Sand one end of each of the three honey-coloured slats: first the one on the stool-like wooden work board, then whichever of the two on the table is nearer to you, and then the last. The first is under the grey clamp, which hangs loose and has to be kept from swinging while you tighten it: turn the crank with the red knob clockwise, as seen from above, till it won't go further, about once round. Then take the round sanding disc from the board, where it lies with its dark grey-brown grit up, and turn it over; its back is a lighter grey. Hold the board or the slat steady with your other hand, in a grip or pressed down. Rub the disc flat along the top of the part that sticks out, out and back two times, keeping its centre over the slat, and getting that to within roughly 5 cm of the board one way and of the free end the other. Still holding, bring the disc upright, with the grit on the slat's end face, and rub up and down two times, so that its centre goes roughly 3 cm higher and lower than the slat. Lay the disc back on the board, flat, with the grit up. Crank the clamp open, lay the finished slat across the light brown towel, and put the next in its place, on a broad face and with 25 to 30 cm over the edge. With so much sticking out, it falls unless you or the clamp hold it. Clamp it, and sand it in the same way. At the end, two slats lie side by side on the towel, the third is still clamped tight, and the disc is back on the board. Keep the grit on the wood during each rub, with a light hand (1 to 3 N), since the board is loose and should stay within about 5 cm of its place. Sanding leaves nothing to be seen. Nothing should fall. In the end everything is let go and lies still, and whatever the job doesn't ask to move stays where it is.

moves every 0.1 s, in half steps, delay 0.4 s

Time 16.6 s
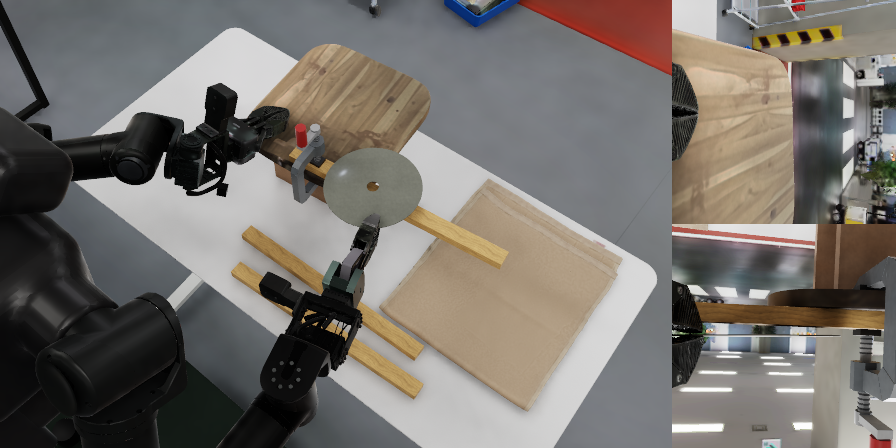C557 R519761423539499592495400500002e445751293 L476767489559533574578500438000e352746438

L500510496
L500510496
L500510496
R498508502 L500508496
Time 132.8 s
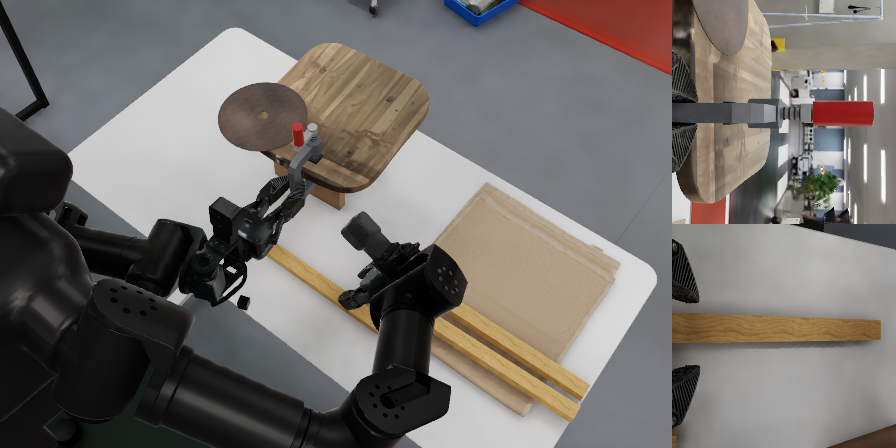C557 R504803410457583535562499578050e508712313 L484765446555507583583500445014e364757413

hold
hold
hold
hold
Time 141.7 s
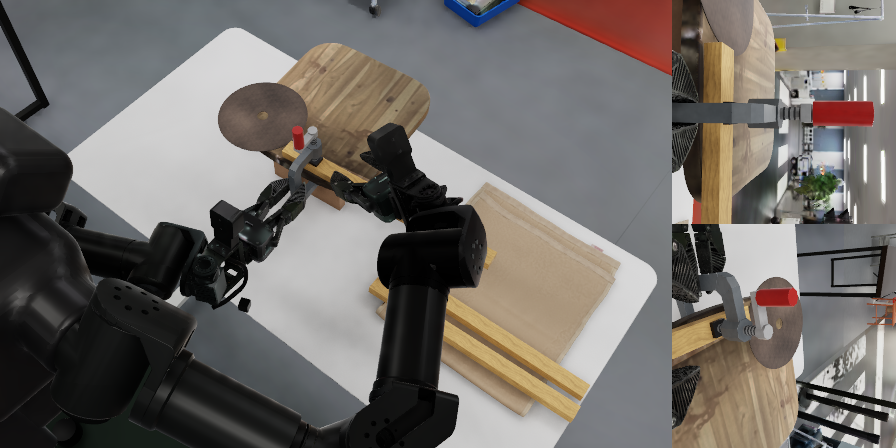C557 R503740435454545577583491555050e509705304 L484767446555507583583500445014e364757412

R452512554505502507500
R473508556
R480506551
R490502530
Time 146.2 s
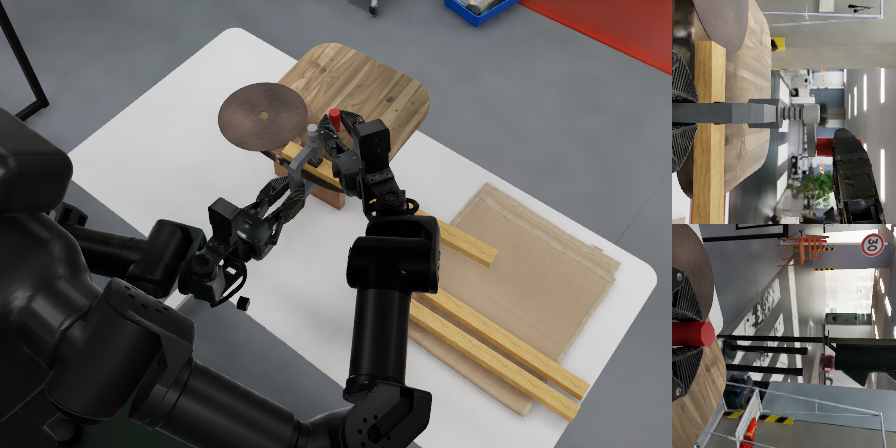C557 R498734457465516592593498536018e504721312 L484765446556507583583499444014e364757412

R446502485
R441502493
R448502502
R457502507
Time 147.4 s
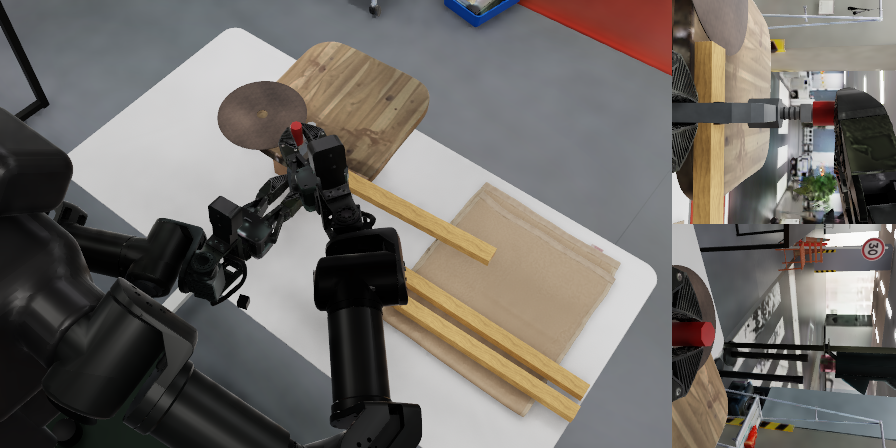C557 R483734450465517592593498536018e502720304 L484764447555506583583500445014e364757413

R496500500
R496500500
R496500500
R496500500
R496500500
R496500500
R496500500
R496500500500500500522 L502500498500500500525
R496500499500500500522 L500500496500500500525
R503496477500498500519 L487498477498500500522
R515494458500498500508 L469496466500498500509
R525496426497504508500 L437504451
R522500403496506517500 L411512451
R487532427490514535500 L399528501502500498500e396502491
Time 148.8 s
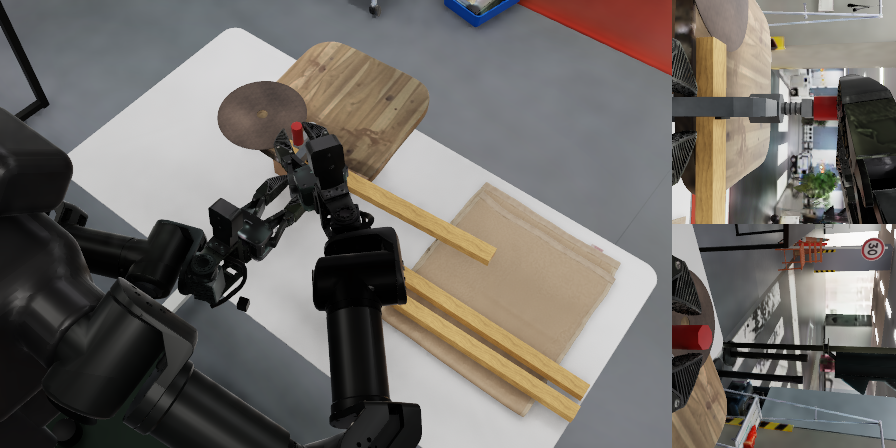C557 R482734450465516592593498536034e502719302 L484764445556507583583500444032e363757412

R449558464487520554500 L400538551503502496500e386492504
R423568481486520564500 L392550588504498500500
R424566487488520564500 L398542589504498500500
R425562497490520564500 L403534593504500500500
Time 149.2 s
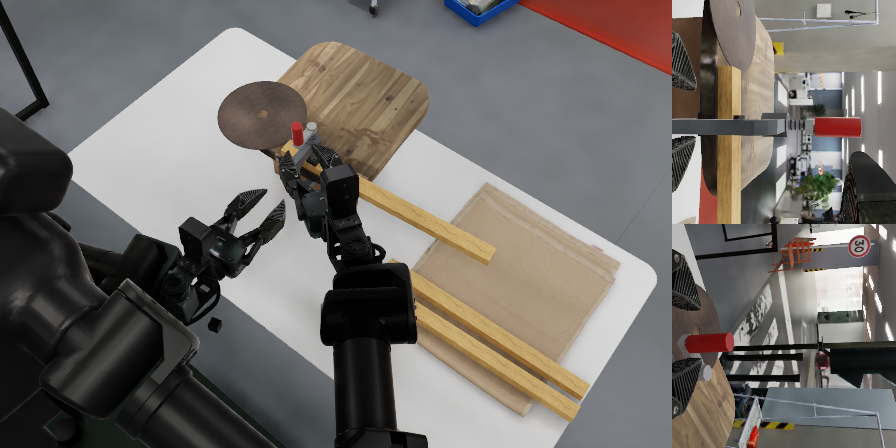C557 R485733436467513593594508532038e502709291 L471765437556505583583500444038e353757411

R428562505492520565500 L403530595504502500500e415460533
R436556524498522565500e414612509 L406524600504504500500e419456530
R444558539500524563500e396618521 L406522604504504501500
R451556557502526564500 L411512608504504501500
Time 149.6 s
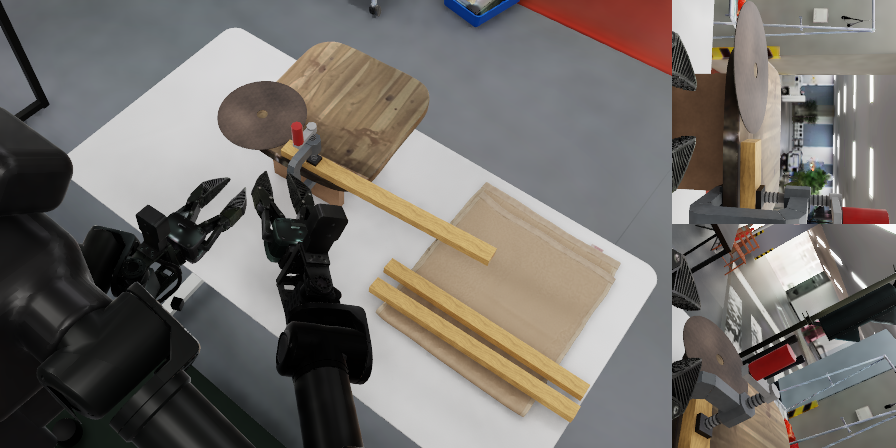C557 R475743433476510597588545518038e498714287 L454772449557502582582499443038e334754415

R456554566504526564500 L416506605502504502500
R457554572506526562500 L434500583502504500500
R457554572506526562500 L449498563
R464544579504522550500 L472500532
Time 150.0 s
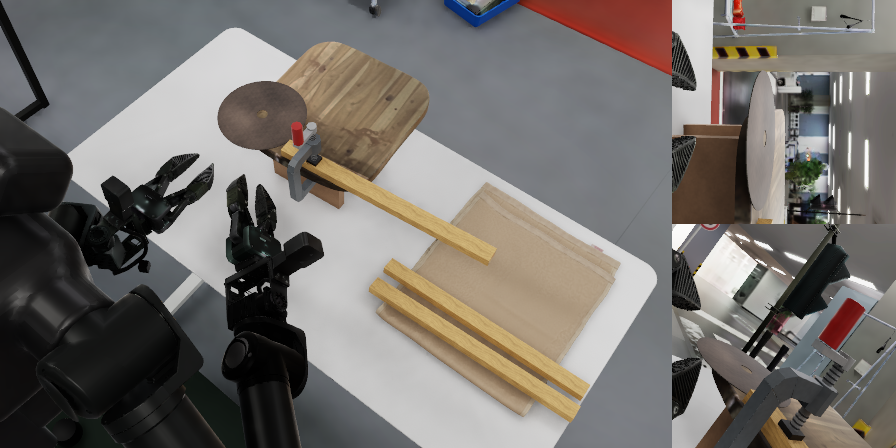C557 R461756439491502600555583503038e478737291 L434778470562500579579499438038e318744423

R476536586505516538500 L488498514
R496516583504508520500 L497498504
R507506576501504506500 L497498504
R514498565 L497496504
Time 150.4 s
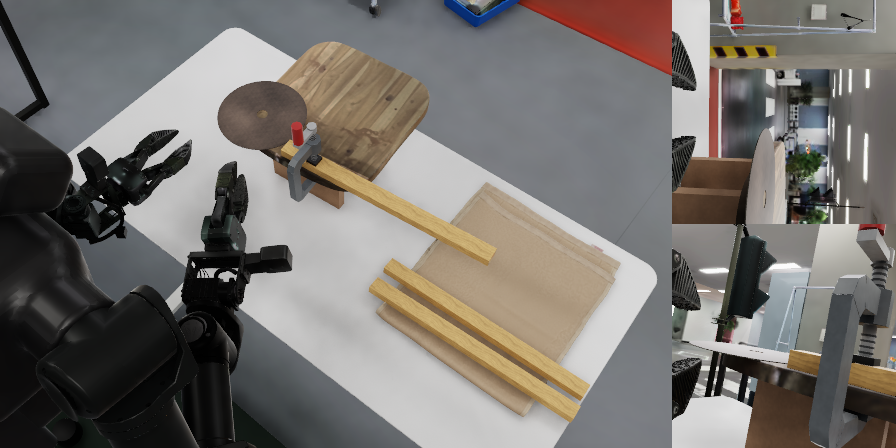C557 R453766454510498600515599500038e455754304 L423778484564500577577499436038e311737429

R513498557e525498557 L499496504
R510500531e526498533 L499498504
R501496510 L499498504
hold
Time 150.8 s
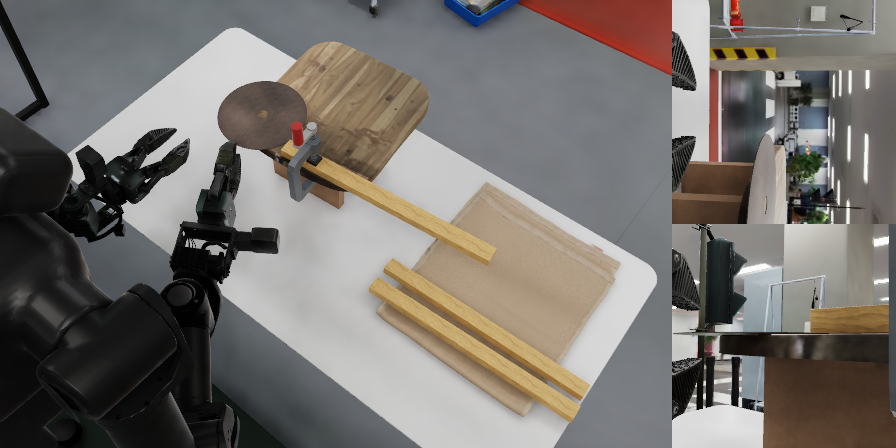C557 R451769470516498599501600502038e446758320 L422779485564500577577500436038e310736429

R504502500
hold
hold
hold
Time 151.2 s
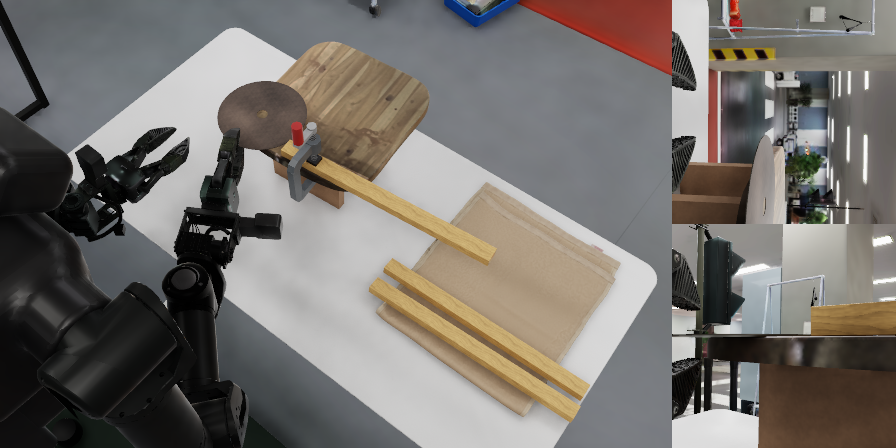C557 R452768475516498599501600502038e448758326 L422778485564500577577500436038e310736429

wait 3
R500500500500500500462 L500500500500502500463
R500500500500500500462 L500500500500502500463
R500500500500500500472 L500500500500500502472
R500500500500500500491 L502500498500500500492
hold
hold
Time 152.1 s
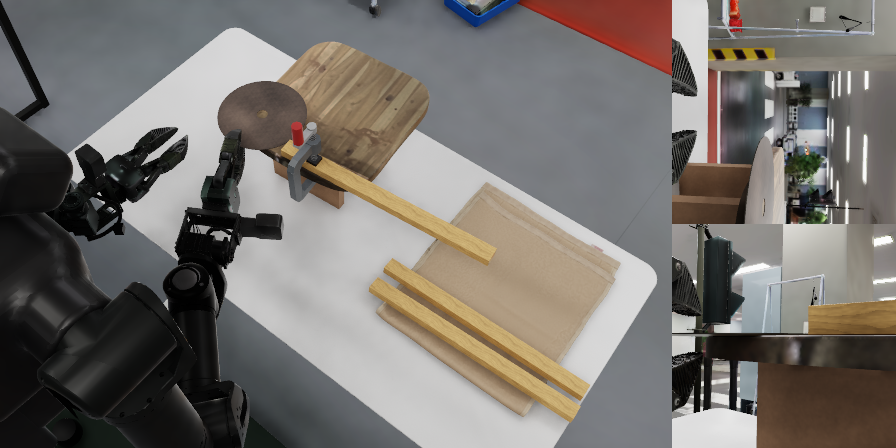C557 R453769475516498599502600502029e449758326 L422778486564500577577500436028e310736430

hold
R495478493
R492456487
R485446445502486482499
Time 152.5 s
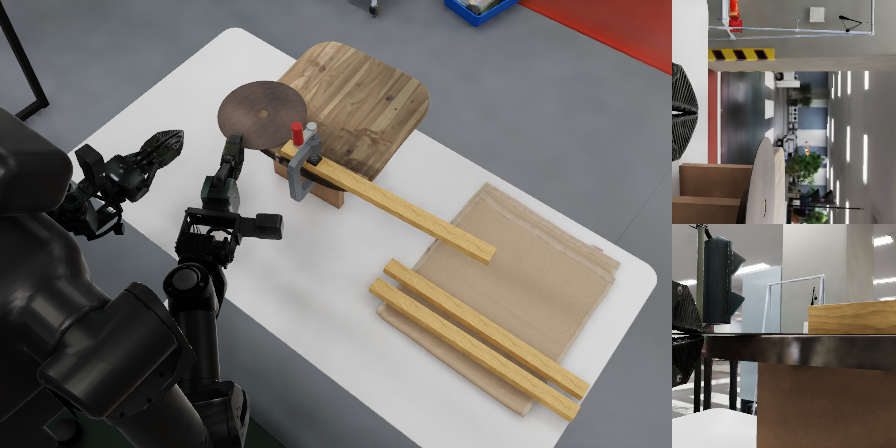C557 R453769475516498599501600502002e449758326 L422778486564500577577500436000e310736430

R482452407501474464499e595474405
R491470382500468452499e619450384
R483470377503462447499
R498476375505464443499
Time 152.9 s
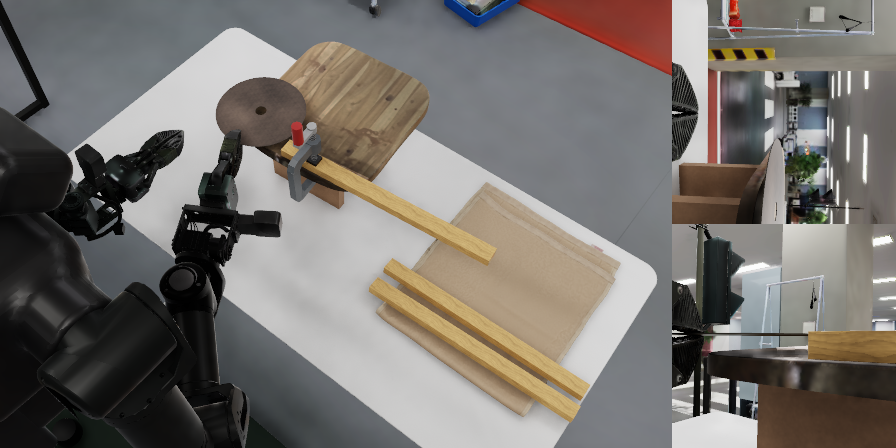C557 R453765474516499599502600501002e449758325 L422778486564500577577500436000e310736430

R513476379506468439499
R531478391510472438499 L512484497498500502500
R542482400514474438499 L523468493495498505500
R560486414520480437499 L543436487491498507500
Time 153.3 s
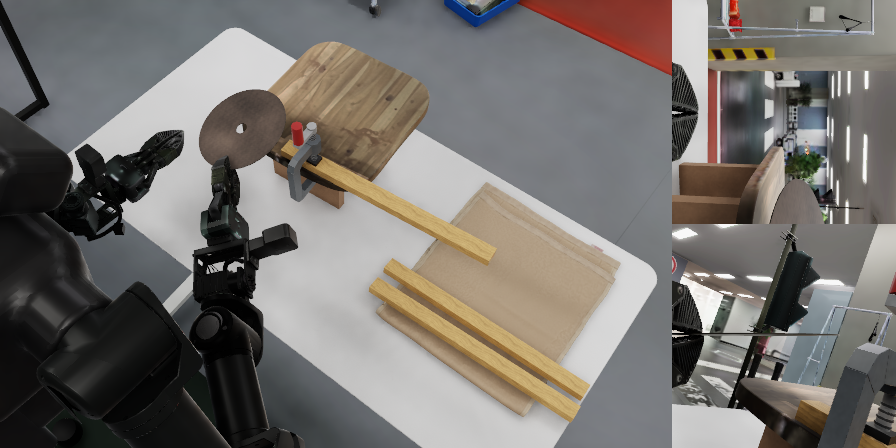C557 R450757449489496599537592508002e473746302 L422778486564500577577500436000e310736430

R571490423523482439499e534420464 L558414481489496509500
R580496428523486439499 L576400482487498508500
R586496431524488436499 L587404485487500508500
R583500437522492435499 L603426503489500507500
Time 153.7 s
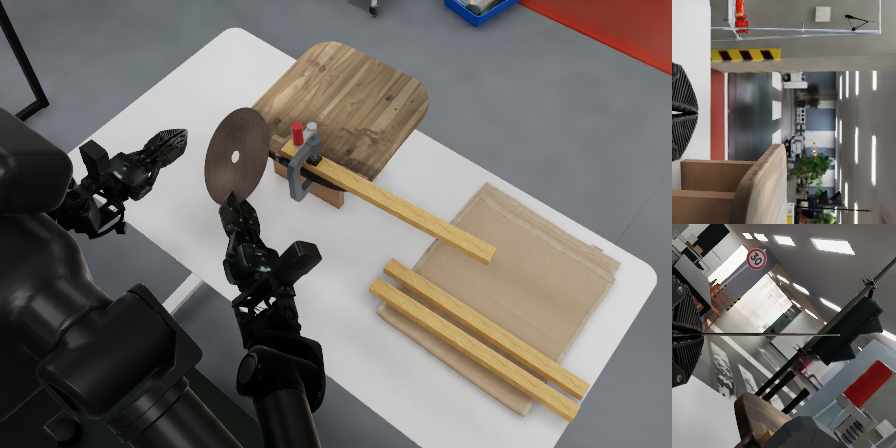C557 R456752427467496594571565527002e490724287 L425775484563505578578501437000e310734432

R586502443520496435499 L615452518489502505500
R580502450520504435499 L619478533489502505500e615546514
R581502456520510435499 L616492542491500507500e620538509
R576504462519516439499 L606504541491500507500
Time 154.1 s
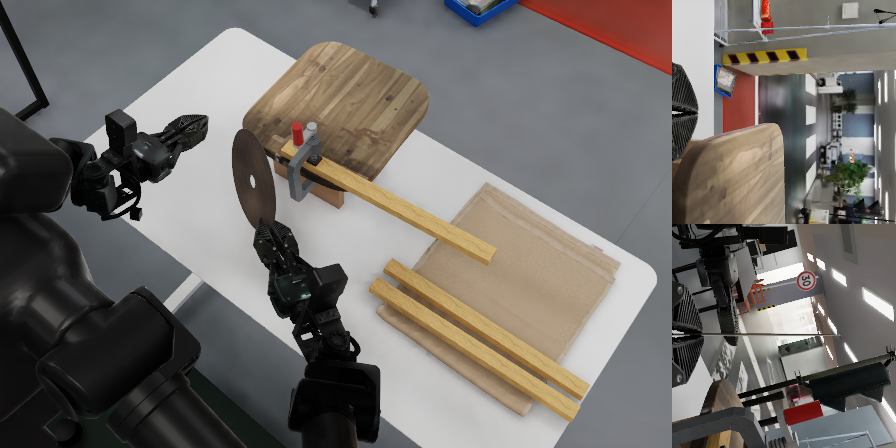C557 R472750412456497590587521544002e496710282 L440761481560519577579501438000e317734438

R577504470521522439499 L601506538491502507500
R571506471521522439499 L562522527495500505500
R571504473519522439499 L528532517
R567504488514524438499 L507542505
